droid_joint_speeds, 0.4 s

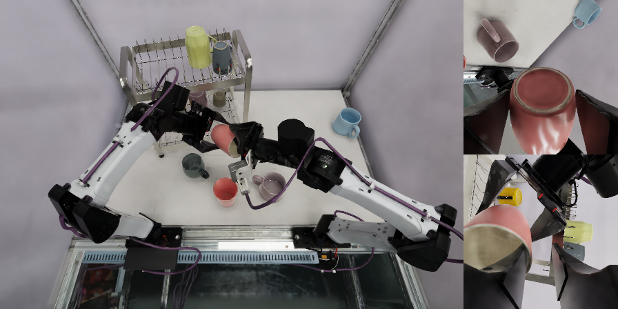R joints 54 63 63 -13 -13 -85, 223 10 359, 38 90 -21, 21 14 97, 30. L joints -28 82 85 -55 24 -89, 268 50 287, 32 -62 -72, 67 -39 63, 75. Camera -125 2 848, 50 2 -87, 0 -100 -2

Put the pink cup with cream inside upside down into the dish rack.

[0.16, -0.43, -0.01, -0.40, 0.14, 0.04, 0.66, -0.03, -0.16, 0.04, -0.03, -0.11, 0.25, 0.62]
